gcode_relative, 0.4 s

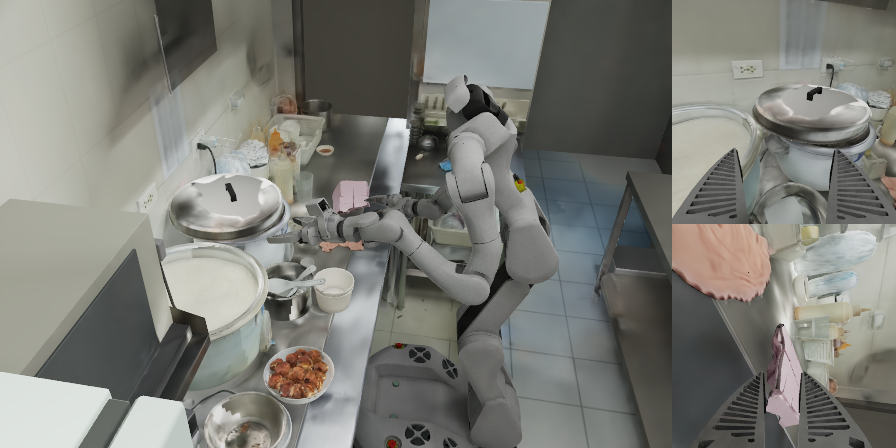R 303 -502 76, 80 -49 -35, 26 -24 93, 47. L 523 91 344, 84 -39 -37, -42 -91 0, 119. Camera 134 1563 1402, 12 -82 -56, -99 -15 0

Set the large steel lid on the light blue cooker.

T1 G91 G1 X-6.6 Y11.4 Z20.7 A7.5 B-1.7 C-0.9 S47.8
T2 G91 G1 X35.8 Y-32.6 Z2.6 A0.6 B0.6 C-4.9 S73.7
